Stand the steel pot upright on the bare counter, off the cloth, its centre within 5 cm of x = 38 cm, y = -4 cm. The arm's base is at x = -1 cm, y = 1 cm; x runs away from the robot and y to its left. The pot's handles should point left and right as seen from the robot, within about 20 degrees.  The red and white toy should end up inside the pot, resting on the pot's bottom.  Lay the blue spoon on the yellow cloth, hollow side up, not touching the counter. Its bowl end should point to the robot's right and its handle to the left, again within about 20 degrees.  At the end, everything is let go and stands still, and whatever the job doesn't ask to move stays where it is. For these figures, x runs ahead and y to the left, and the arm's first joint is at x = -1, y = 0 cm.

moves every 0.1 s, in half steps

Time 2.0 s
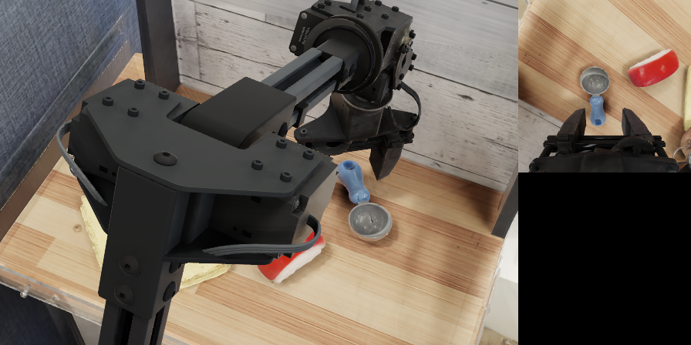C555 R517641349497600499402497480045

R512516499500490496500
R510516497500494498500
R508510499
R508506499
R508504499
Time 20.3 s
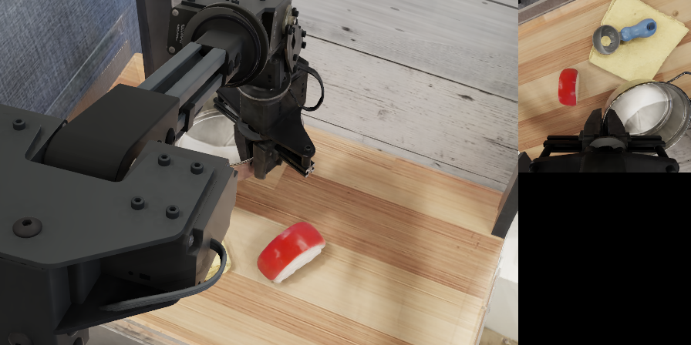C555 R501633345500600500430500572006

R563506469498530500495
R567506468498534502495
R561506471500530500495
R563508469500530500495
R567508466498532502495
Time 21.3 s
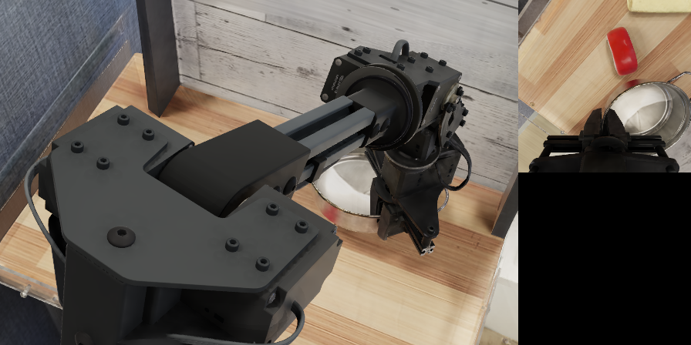C555 R524637333498600498467501594006

R519536494500508500495
R510534497
R508528497
R504520496
R503520494
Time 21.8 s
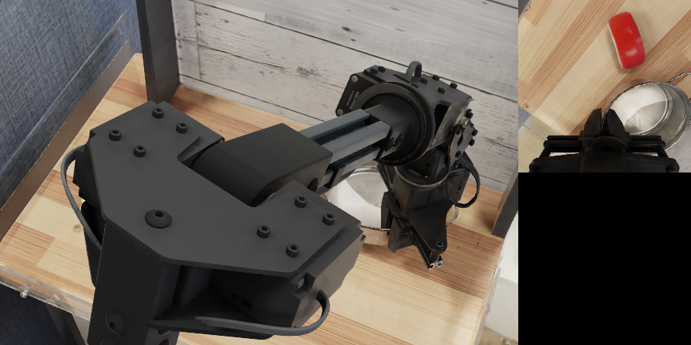C555 R527642333499600499469500595006

R503522494
R501524494
R500526496
R500524496
R501518494
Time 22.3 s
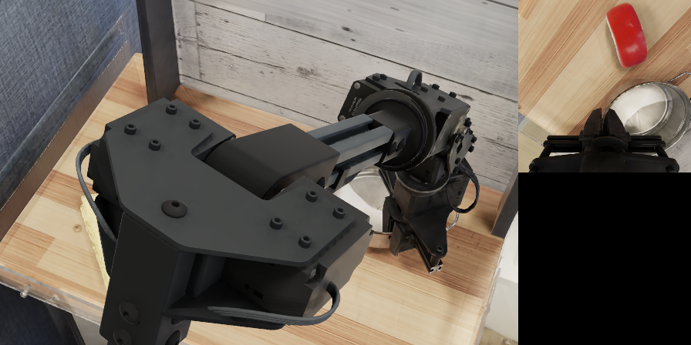C555 R528645333500600500469500595006

R501514494
R500512496
R498510496
R501510494
R501510494
R500508496
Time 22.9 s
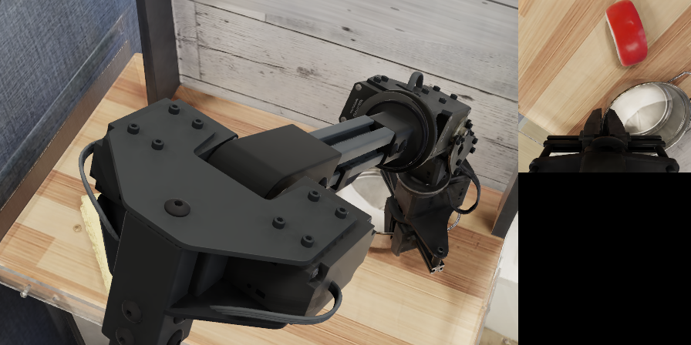C555 R528645334500600501470499595006

R498508496
R498506496
R498506496
R498504498
R500504498
R498502498
R498502498
hold
R500502498498502500540
R498502498498502500540
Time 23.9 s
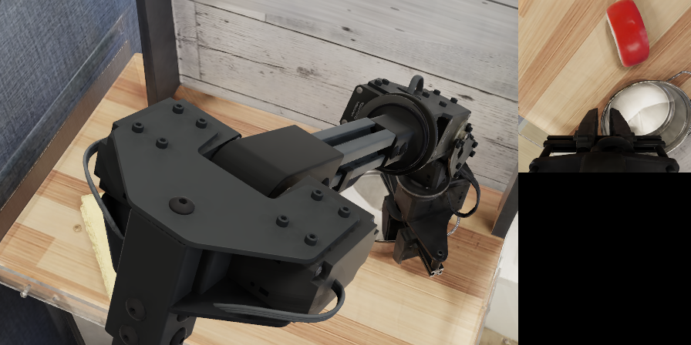C555 R528646333500600500470500596025

R498500502500500500537
R502494504502500498517
R502494504502500498505
R502496502
R502496502
R502496502
R498482502
R496466502500496500500
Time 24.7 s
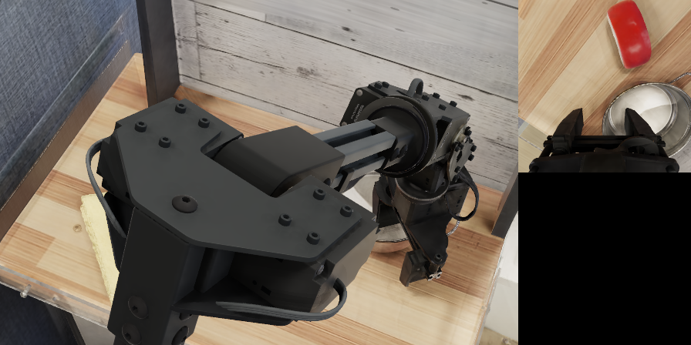C555 R528646333499600499471501596051

R478452502502486500500
R460444502502478498500
R444452501500472498500
R425468503500468500500
R442480503500476502500
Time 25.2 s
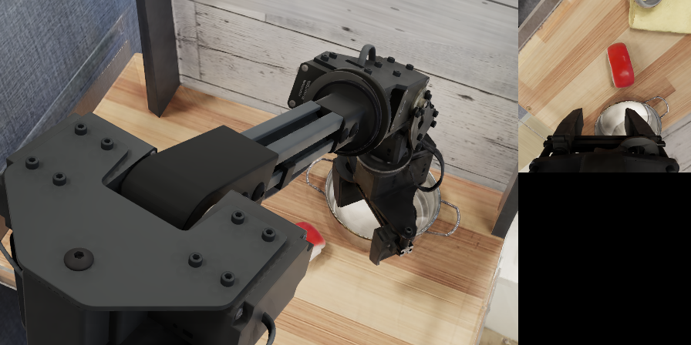C555 R519636333500600501458499591051

R446486501498478500500
R450492500498480500500
R454494500500482502500
R462498501500482500500
R468504499498484500500
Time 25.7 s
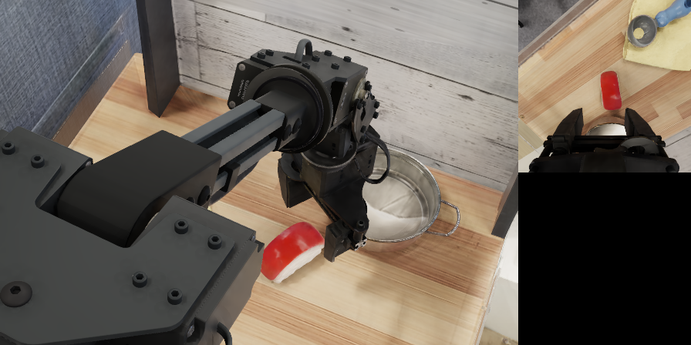C555 R509635332499600499448500585051

R472506502500486500500
R478504502500488500500
R484506501500490500500
R488510501500490500500
R488512501500490500500
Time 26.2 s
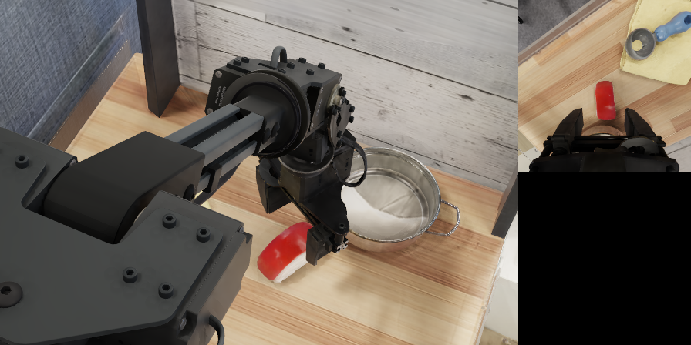C555 R506637332500600500443500582052

R490514501500490500500
R492510501500492500500
R494504501
R492504499498494500500
R494504499498494500500
R494504499
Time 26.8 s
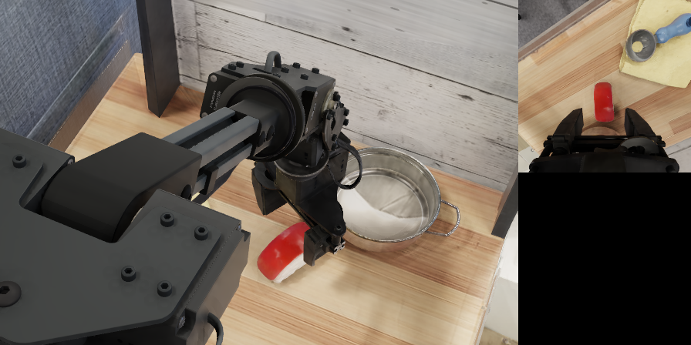C555 R506638332500600501441499581052

R494502499
R496502500
hold
hold
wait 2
R502514498
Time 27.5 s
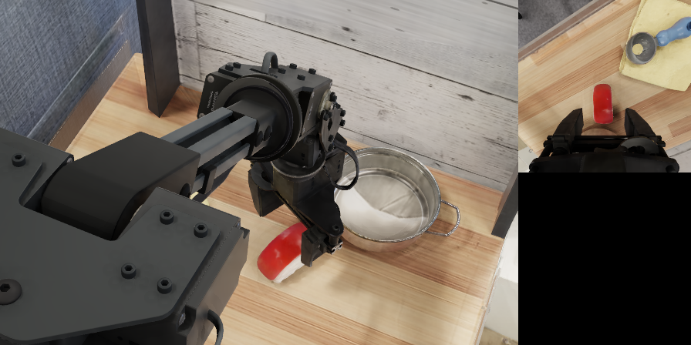C555 R505638333500600501440499580052

R506524499
R504522496
R504518496
R506518499
R504520496
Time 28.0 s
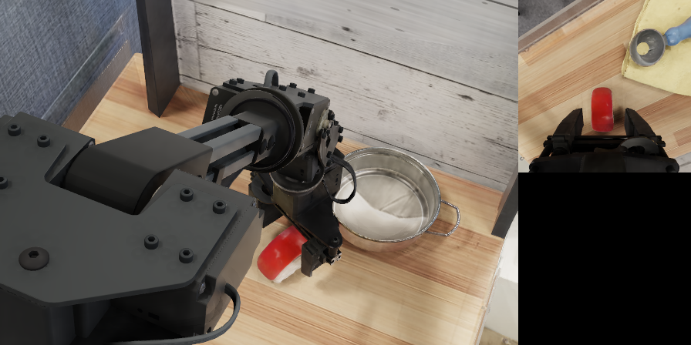C555 R505643333500600501439500579052

R504516496
R504514498
R504514498
R502516496
R502512498
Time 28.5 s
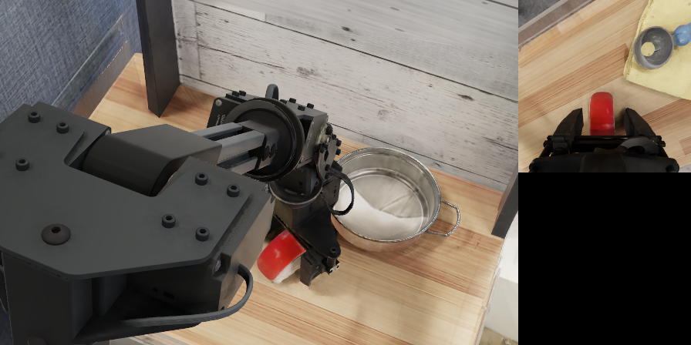C555 R505647333500600500438500579052

R502506498
hold
hold
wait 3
R502500500500500500468
R502500500500500500468
